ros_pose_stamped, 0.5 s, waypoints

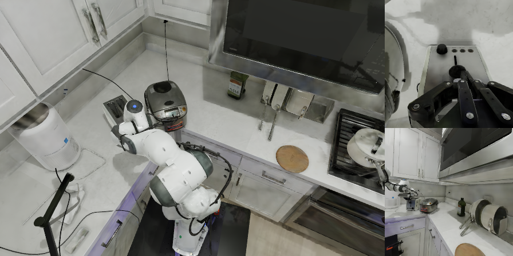R 340 442 162, 26 35 -90, -77 63 2, 0. Camera -358 -96 1194, 60 16 -78, 25 -97 0
pose: {position: {x: 0.3405, y: 0.4419, z: 0.1617}, orientation: {x: -0.416, y: 0.881, z: 0.105, w: 0.199}}
gripper: {position: 0.0001}

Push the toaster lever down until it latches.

pose: {position: {x: 0.3463, y: 0.4377, z: 0.0985}, orientation: {x: -0.419, y: 0.882, z: 0.091, w: 0.196}}
gripper: {position: 0.0000}
